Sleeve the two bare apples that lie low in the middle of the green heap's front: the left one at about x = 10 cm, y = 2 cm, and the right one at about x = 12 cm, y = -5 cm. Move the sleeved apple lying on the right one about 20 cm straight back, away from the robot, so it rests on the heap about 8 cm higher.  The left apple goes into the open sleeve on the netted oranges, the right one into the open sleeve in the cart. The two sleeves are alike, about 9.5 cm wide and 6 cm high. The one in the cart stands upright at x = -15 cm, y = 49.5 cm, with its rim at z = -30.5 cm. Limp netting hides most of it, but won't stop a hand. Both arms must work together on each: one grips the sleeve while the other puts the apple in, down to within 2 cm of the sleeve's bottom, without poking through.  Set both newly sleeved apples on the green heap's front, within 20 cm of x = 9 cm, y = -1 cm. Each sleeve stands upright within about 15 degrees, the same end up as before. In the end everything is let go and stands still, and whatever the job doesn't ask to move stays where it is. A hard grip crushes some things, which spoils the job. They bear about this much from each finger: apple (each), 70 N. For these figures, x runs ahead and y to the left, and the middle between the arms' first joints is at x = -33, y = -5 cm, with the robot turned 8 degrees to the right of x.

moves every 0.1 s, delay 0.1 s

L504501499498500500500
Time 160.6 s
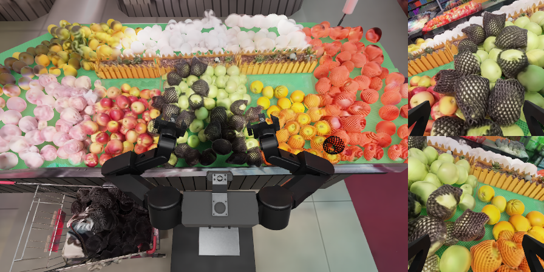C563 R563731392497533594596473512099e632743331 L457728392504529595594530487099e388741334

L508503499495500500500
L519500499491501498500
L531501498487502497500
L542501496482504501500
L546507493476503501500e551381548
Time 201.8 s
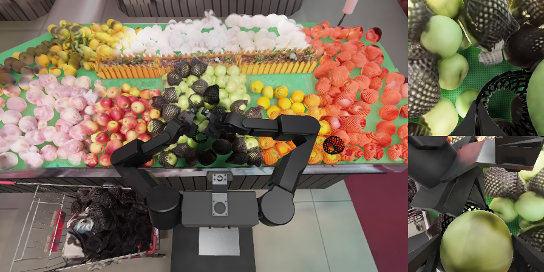C563 R495733381436572527538500592074e603701362 L484750390542579544576496435002e396741344

R496506499
R496506499
R495506497
R495506497
R495505496
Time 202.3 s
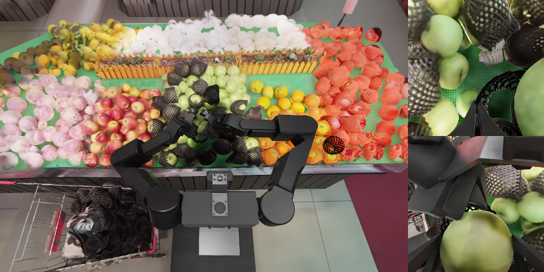C563 R493736381436572527539500592074e601702363 L484750390542580544576496435002e396741344

R496505496
R496506495
R497505494
R497506494
R496507494
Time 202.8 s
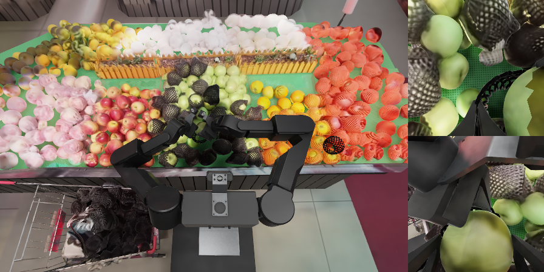C563 R492738381436572528540500592074e600703364 L484750390542580544576496435002e396741344

R496506493
R497506494
R498507495
R499507496
R498508496
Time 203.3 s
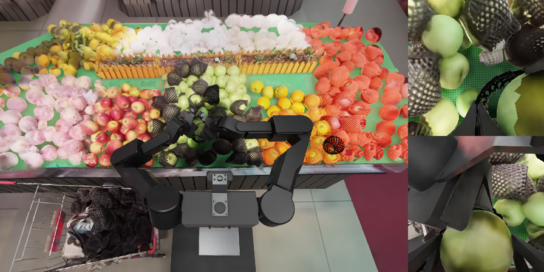C563 R491740381436572528540500592074e598704365 L483750390542580544576495436002e396741344

R498509497
R498510496
R498511496
R498513495
R498513495
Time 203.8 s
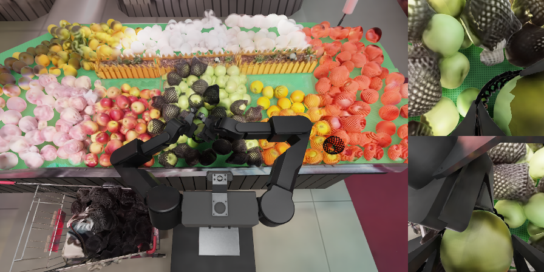C563 R490741381436571529540499592074e598705365 L483750390541580544577495436001e396741344

R498513495
R498513496
R499511497
R499513497
R499513498
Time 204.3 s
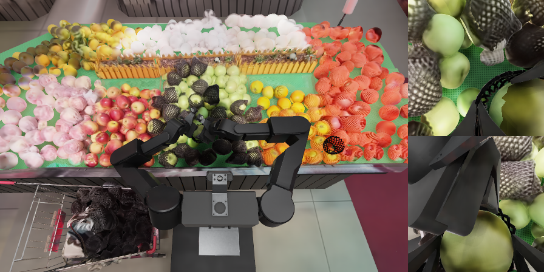C563 R489744381435571528539499592074e597707366 L483750390541580544577495436001e396741344

R500513497
R500510497
R500507497
R500505497e500507500
R500505497e500507500
